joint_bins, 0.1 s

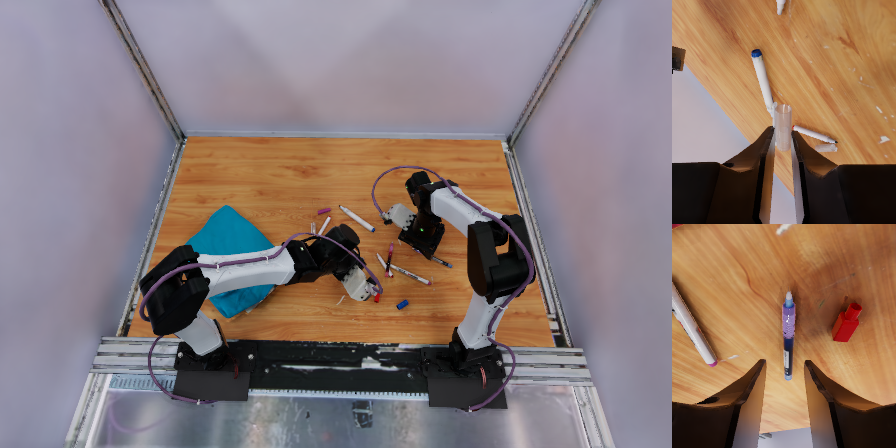R joints 16 104 70 -56 1 -45, 289 -248 38, -1 0 -100, 88 -48 -1, 30. L joints -59 91 56 -14 -8 83, 262 -18 101, 44 -48 -76, -49 58 -65, 13. Camera -178 -12 970, 51 3 -86, 3 -100 -1

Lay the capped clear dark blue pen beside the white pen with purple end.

128 129 127 130 128 128 88 128 128 128 128 128 128 0
